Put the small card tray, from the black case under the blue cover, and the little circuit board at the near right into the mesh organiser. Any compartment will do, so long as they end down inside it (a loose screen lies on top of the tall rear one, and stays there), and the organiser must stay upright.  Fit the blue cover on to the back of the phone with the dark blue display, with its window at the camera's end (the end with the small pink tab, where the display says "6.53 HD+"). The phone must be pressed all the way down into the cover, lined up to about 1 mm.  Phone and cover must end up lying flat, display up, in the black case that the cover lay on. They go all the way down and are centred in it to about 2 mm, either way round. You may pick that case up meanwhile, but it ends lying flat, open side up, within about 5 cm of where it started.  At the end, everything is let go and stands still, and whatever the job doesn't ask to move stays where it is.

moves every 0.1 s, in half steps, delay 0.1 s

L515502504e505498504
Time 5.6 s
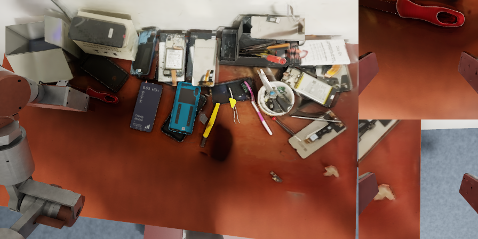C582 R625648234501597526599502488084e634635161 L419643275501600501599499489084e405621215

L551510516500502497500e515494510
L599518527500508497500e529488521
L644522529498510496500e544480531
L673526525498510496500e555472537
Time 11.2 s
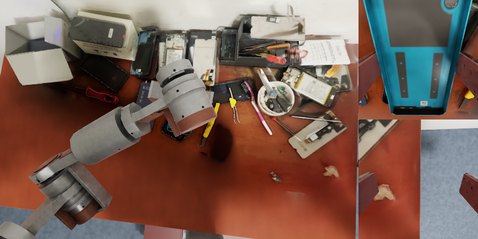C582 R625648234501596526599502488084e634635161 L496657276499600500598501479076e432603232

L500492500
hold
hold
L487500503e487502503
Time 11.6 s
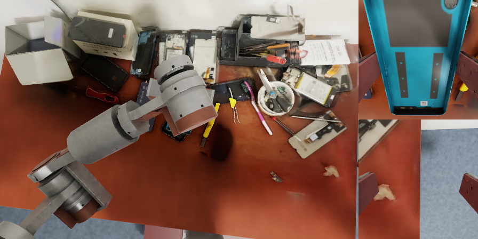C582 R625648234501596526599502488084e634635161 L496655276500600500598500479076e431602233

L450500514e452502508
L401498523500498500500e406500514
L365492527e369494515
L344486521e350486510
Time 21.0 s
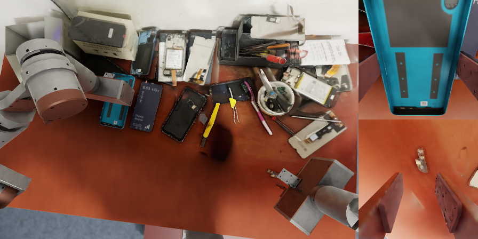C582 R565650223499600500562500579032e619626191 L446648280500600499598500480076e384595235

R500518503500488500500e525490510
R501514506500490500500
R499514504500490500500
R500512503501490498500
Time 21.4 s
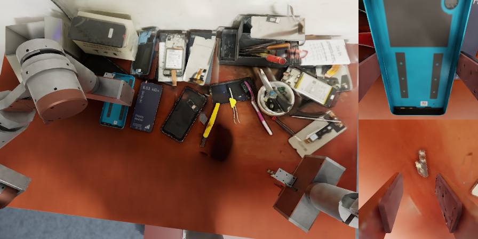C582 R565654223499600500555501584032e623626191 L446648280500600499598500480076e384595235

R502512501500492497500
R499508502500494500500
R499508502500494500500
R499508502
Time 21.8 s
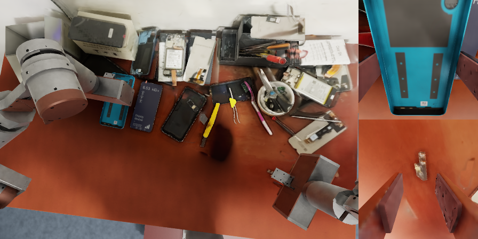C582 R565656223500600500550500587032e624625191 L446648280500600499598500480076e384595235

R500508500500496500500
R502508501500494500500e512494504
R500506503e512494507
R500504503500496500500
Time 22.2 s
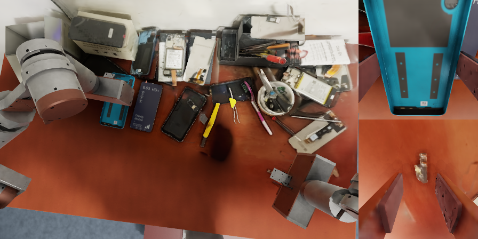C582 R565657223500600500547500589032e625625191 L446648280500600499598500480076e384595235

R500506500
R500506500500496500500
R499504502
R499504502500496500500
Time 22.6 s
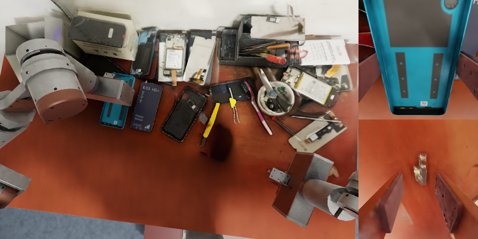C582 R565658224500600500544500590032e626625192 L446648280500600499598500480076e384595235

R500504500
R502504501500496500500
R502506501
R499506502
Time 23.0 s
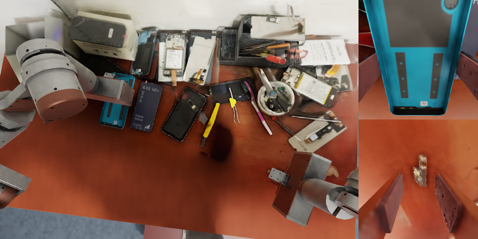C582 R565659224500600500542500591032e627625192 L446647280500600499598500480076e384595235

R499504502500496500500
R500504500
hold
hold
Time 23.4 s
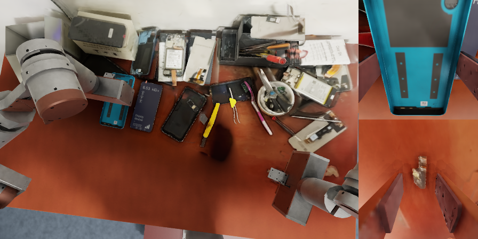C582 R565660224500600500540500592032e627625192 L446647280500600499598500480076e384595235

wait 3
R500504500
R500504500
R500504500
R500504500
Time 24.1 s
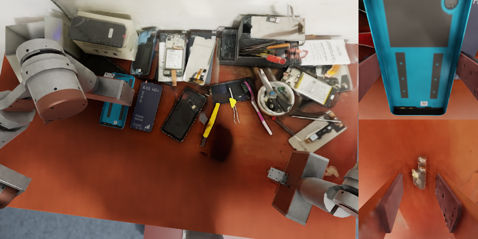C582 R565661224500600500540500592032e627625191 L446647280500600499598500480076e384595235

R500506500500498500500
R500506500
R500504500
R500504500
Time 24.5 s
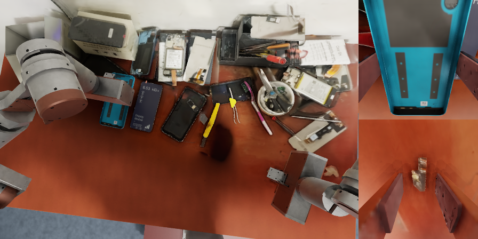C582 R565662224500600500539500592032e628625191 L446647280500600499598500480076e384595235

R500506500
R500506500
R500504500
R500504500
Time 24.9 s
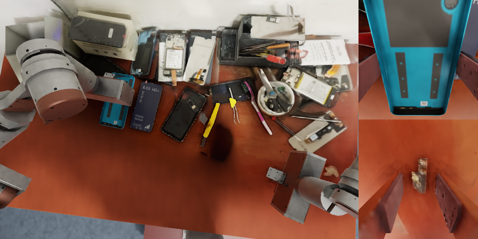C582 R564663224500600500539500592032e628625191 L446647280500600499598500480076e384595235

hold
R500504500
R500504500
R501504498
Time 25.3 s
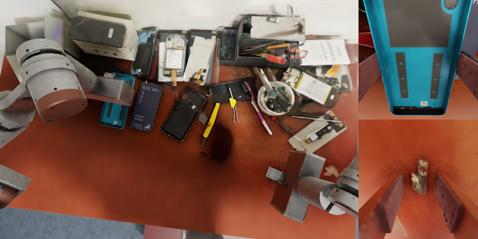C582 R564663224500600500539500592032e628625190 L446647280500600499598500480076e384595235

R501506498
R500504500
R500502500
R500504500
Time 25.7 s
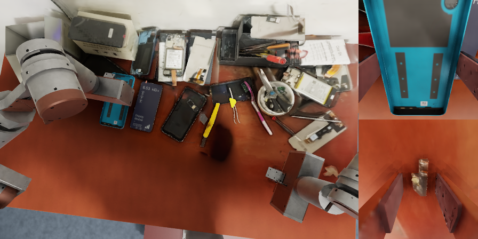C582 R565664224500600500539500592032e628625190 L446647280500600499598500480076e384595235

hold
R500502500
R500502500
R500504500
hold
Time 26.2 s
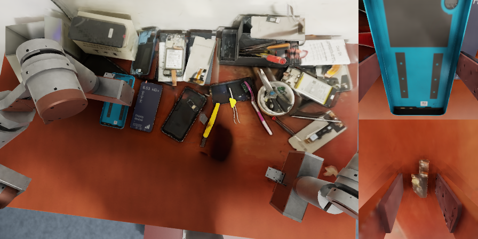C582 R565665224500600500539500592032e628626190 L446647280500600499598500480076e384595235

R500504500
hold
R500502500
R500500500
hold
R500500500
R501498498
R501496498
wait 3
R500498500500500500494
R500498500500500500494
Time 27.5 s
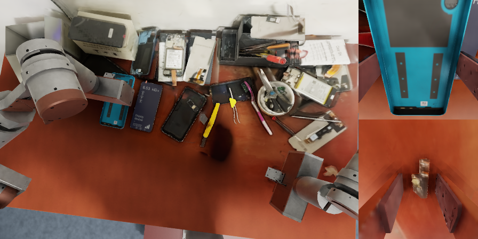C582 R565665224500600500539500592031e628626189 L446647280500600499598500480076e384595235

R500500500500500500488
R500500500500500500488
R500500500500500500488
R500500500500500500490
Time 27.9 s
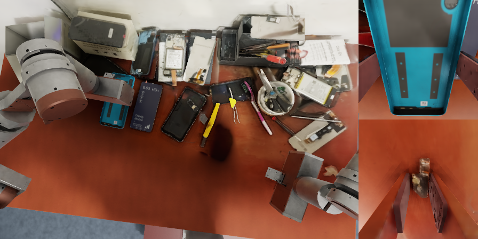C582 R565665224500600500539500592017e628626189 L446647280500600499598500480076e384595235

R500500500500500500492
R500500500500500500492
R500500500500500500495
R500500500500500500504
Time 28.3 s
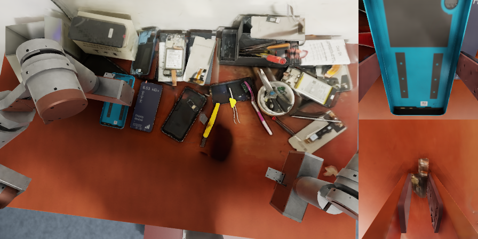C582 R565665224500600500539500592015e628626189 L446647280500600499598500480076e384595235

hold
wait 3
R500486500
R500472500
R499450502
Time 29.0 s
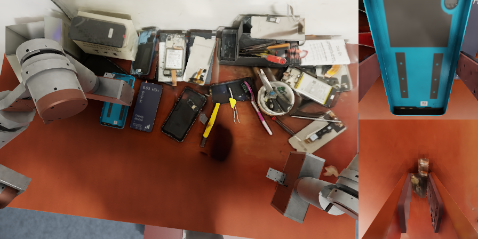C582 R565664224500600500539500592015e628625190 L446647280500600499598500480076e384595235

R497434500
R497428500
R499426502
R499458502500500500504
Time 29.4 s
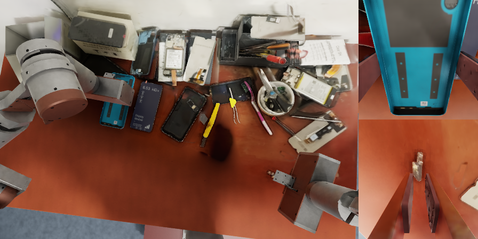C582 R565650224500600500539500592011e625622196 L446647280500600499598500480076e384595235

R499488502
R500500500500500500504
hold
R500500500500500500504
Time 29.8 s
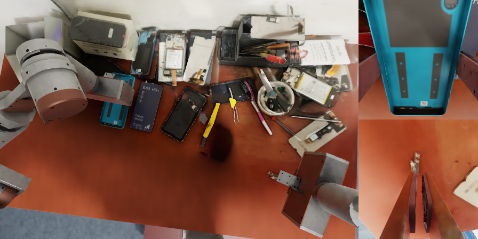C582 R565646224500600500539500592004e623620199 L446647280500600499598500480076e384595235

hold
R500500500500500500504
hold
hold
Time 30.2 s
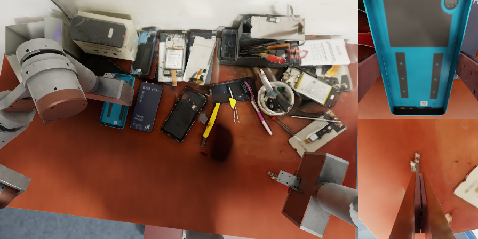C582 R565646224500600500539500592000e623620199 L446647280500600499598500480076e384595235

hold
R500502500500500500530
R500504500500500500530
R500504500500500500515
R501506498
R501506498e513494506
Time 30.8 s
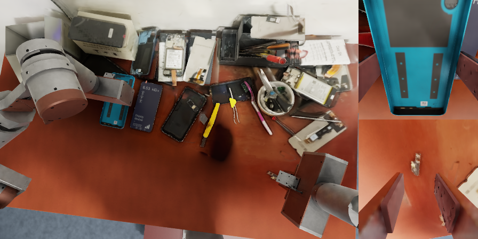C582 R565647224500600500539500592030e623620198 L446647280500600499598500480076e384595235

R500506500e514492509
R499504502
R500504500500502500500
R500504500
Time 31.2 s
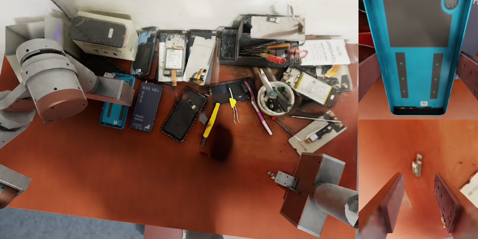C582 R565648224500600500539500592030e625620199 L446647280500600499598500480076e384595235

R500504500
R500504500
R501506498e513494506
R501506498e513492506
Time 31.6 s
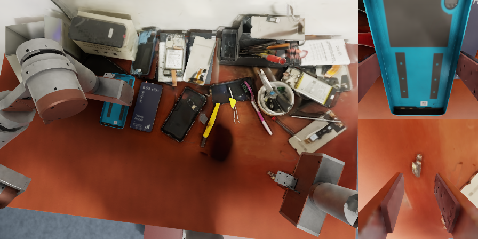C582 R565649223500600500540500592030e625620199 L446647280500600499598500480076e384595235

R500504500
R500504500
R500506500500502500500
R500506500
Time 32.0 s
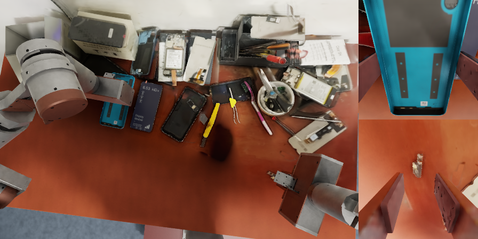C582 R565650223500600500540500592030e627619199 L446647280500600499598500480076e384595235

R500504500
R500504500
R500506500
R500506500e510496503
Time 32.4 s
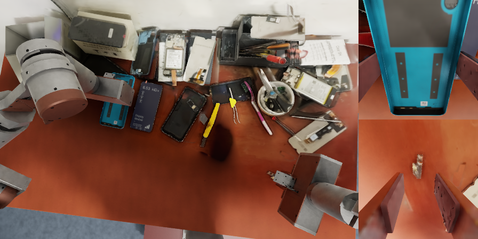C582 R564651223500600500541500591030e627620199 L446647280500600499598500480076e384595235

R500504500e509494505
R501504498
R501506498500502500500
R500506500
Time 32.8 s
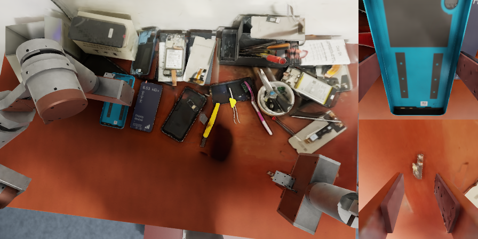C582 R565652223500600500541500591030e628619199 L446647280500600499598500480076e384595235

R500504500
R500504500
R500506500
R500506500
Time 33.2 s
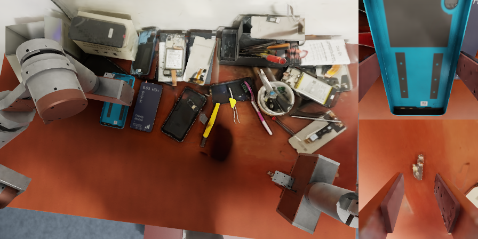C582 R565653223500600500541500591030e629620198 L446647280500600499598500480076e384595235

R500504500
R500504500
hold
R501504498500502500500
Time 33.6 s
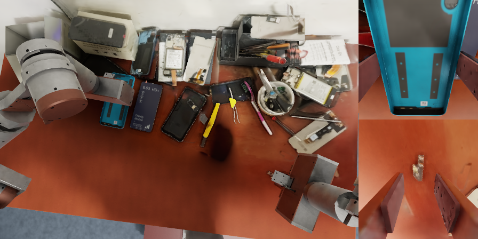C582 R564654223500600500542500591030e629620198 L446647280500600499598500480076e384595235

R498506499
R498506499
R500504500
R500504500
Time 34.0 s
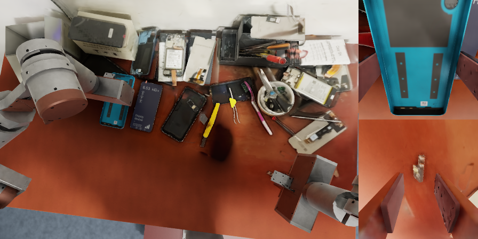C582 R564655223500600500542500591030e629620197 L446647280500600499598500480076e384595235

R500506500
R501506498
R501504498
R500504500500502500500
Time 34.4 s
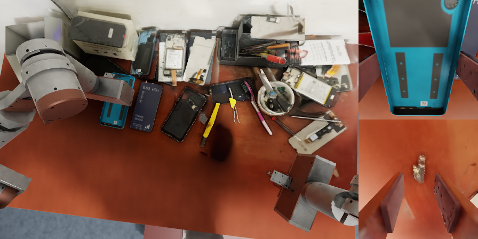C582 R564656223500600500542500591030e629621197 L446647280500600499598500480076e384595235

R500506500
R500506500
R500506500
R500504500
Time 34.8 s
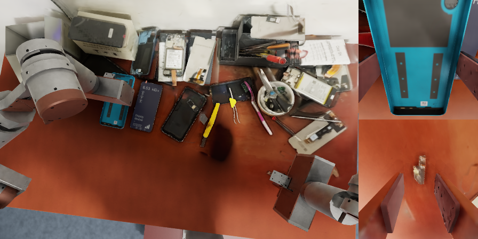C582 R564657223500600500543500590030e629621196 L446647280500600499598500480076e384595235

R501504498
R501506498
R500506500
R500504500
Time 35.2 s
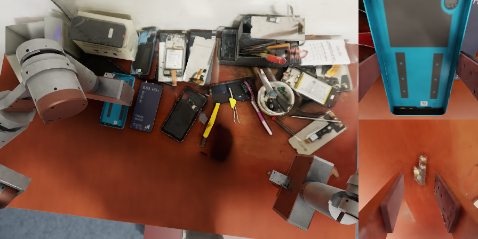C582 R564658222500600500543500590030e630621195 L446647280500600499598500480076e384595235

R500504500500502500500
R500506500
R501506498
R501506498
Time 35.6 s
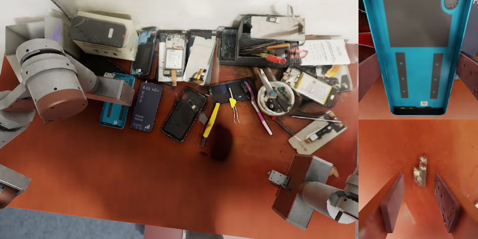C582 R564658222500600500544500590030e630622195 L446647280500600499598500480076e384595235

R500506500
R500504500
R500504500
R500506500
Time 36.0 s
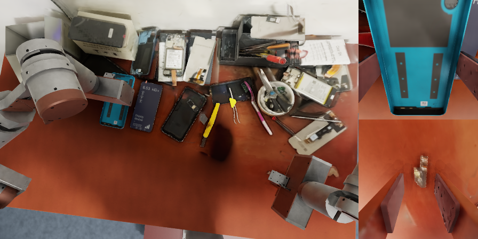C582 R564659222500600500544500590030e630622194 L446647280500600499598500480076e384595235

R500506500500502500500
R500504500
R501504498
R501506498
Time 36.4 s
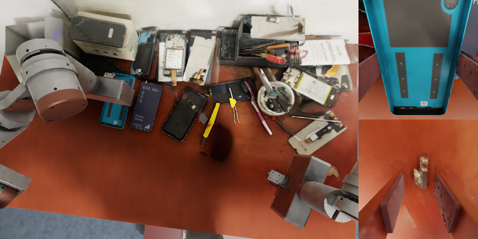C582 R564660222500600500545500590030e630622194 L446647280500600499598500480076e384595235

R500506500
R500506500
hold
R500502500
